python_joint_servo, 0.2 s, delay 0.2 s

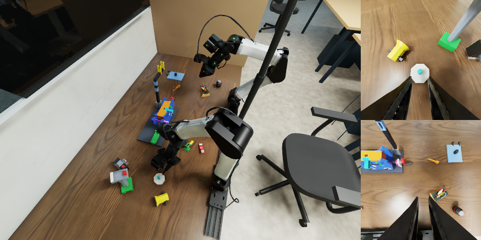R joints -7 56 61 -64 -1 -8, 236 -273 226, 51 -5 -86, 0 -100 6, 20. L joints -19 93 47 -42 -45 -90, 279 285 66, 25 67 -70, 95 -32 3, 30. Camera 117 508 782, 19 -59 -79, -95 -31 0
right.servo_j([-0.119, 0.972, 1.069, -1.121, -0.021, -0.133])
right.gripper.move(0.020)
left.servo_j([-0.324, 1.625, 0.814, -0.730, -0.783, -1.570])
left.gripper.move(0.030)

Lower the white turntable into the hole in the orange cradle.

left.servo_j([-0.320, 1.657, 0.819, -0.729, -0.761, -1.559])
left.gripper.move(0.031)
